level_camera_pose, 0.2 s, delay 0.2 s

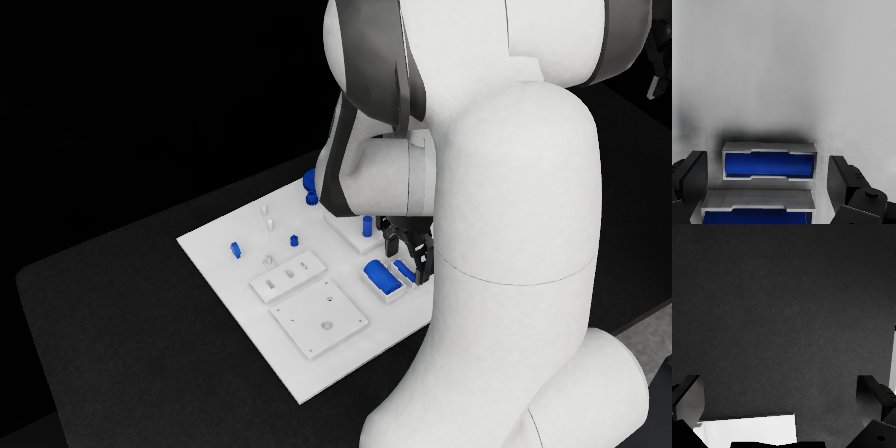R 401 577 825, -1 100 0, 50 0 -86, 85. L 97 848 716, 0 100 -4, 58 -3 -82, 65. Camera 884, -1 73 69, 100 2 0
R600644456499600500550500414085 L524712429500600496558497418065

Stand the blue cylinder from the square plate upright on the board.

L519701436499600498558499418085
